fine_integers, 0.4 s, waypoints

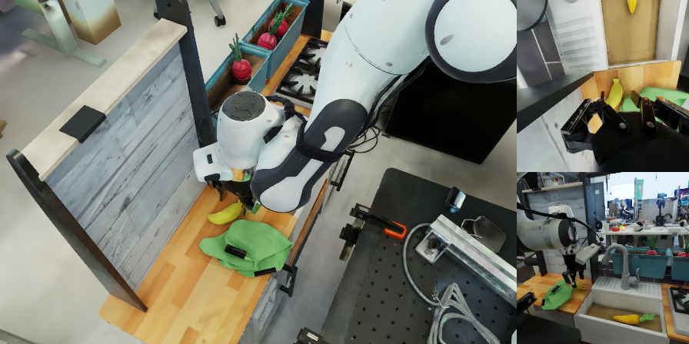R 623 -78 42, 11 0 -99, -99 5 -11, 59. Camera 338 324 857, 28 -51 -81, -87 -48 0
62254,-7844,4181,-21122,22154,-1122,5854

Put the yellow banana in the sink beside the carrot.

63015,-7931,1790,-21245,21666,-1373,5881
